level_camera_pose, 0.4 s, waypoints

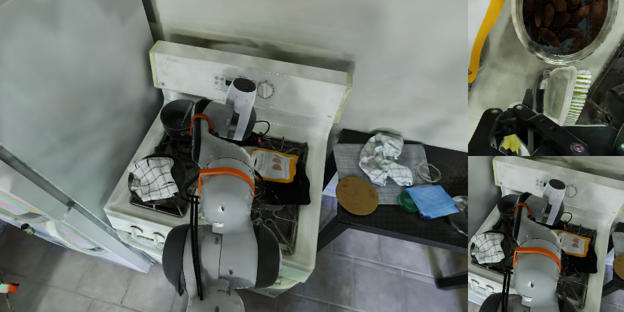R -35 839 596, -19 98 8, -97 -18 -14, 84. Camera 891, 0 84 54, 100 0 0
R491710399481598508403482486084

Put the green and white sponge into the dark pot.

R491720403486599508402487488085
